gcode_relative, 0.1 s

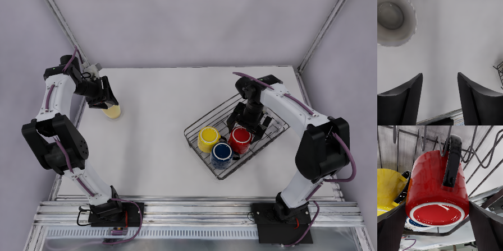R 267 -172 131, -2 -1 -100, -56 -83 2, 85. L 392 351 174, 41 -32 -86, 6 -93 37, 48. Camera -113 13 858, 50 3 -86, 1 -100 -3

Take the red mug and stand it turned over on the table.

T1 G91 G1 X-0.9 Y0.4 Z10.9 A1.7 B-0.6 C0.2 S44.1
T2 G91 G1 X-4.6 Y-9.4 Z4.4 A-2.7 B-0.4 C0.1 S48.7
